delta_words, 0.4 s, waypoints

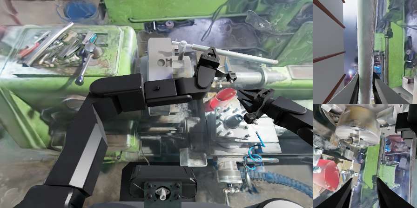R 327 531 274, -56 45 70, -18 -89 42, 37. L 207 454 419, 35 -1 94, 0 100 1, 20. Camera 547, 0 91 41, 100 0 0

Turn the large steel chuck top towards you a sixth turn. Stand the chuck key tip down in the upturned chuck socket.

R near 1 tipaway 0 L right 1 down 3 near 1 tipnear 1 open 14
